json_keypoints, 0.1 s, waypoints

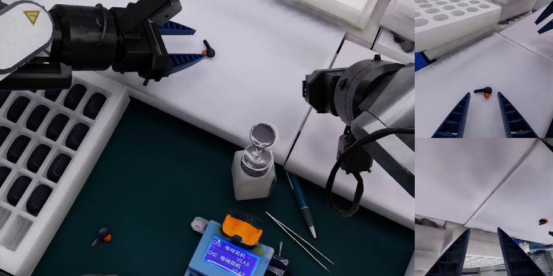R 542 -30 114, 44 29 -85, -52 86 3, 44. L 520 184 77, 59 -61 -52, -70 -72 5, 43. Camera 146 -20 861, 29 14 -95, 43 -90 0
{"right": {"points": [489.6, -65.0, 215.8, 558.6, -57.5, 112.8, 525.7, -2.7, 114.6]}, "left": {"points": [449.0, 257.8, 139.6, 498.2, 161.5, 78.7, 542.2, 206.8, 75.5]}}

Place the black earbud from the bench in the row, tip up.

{"right": {"points": [490.6, -64.9, 216.0, 559.2, -57.6, 112.6, 525.8, -2.2, 114.6]}, "left": {"points": [449.6, 257.9, 140.8, 497.9, 161.4, 79.4, 542.6, 207.2, 76.0]}}
